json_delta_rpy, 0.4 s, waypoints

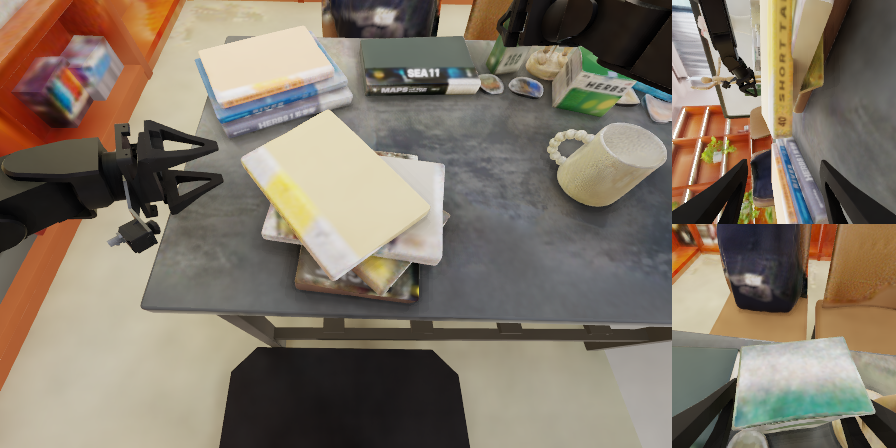R 791 -302 85, 85 12 -51, 13 -99 -1, 75. L 468 193 78, 38 -90 -23, -12 20 -97, 56. Base. Camera 216 26 387, 47 0 -88, 1 -100 0

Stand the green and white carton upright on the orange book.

{"right": {"position": {"x": 4.3, "y": 0.7, "z": -2.0}, "grip": 0.76}, "left": {"position": {"x": 10.7, "y": 2.1, "z": 6.6}, "rotation": {"roll": 0.3, "pitch": 0.1, "yaw": 0.2}, "grip": 0.55}}
